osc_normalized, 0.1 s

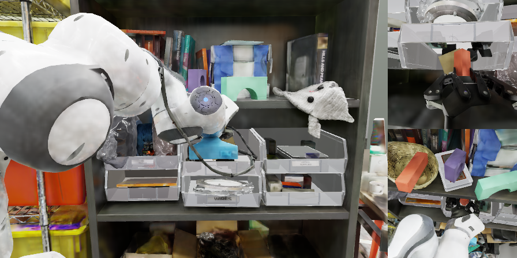R 677 6 250, 79 39 -46, -45 89 -2, 43. Camera -85 -418 449, 82 54 -19, 55 -84 -1

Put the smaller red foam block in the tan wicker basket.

[-0.074, -0.040, 0.031, -0.004, 0.013, -0.004, 0.94]
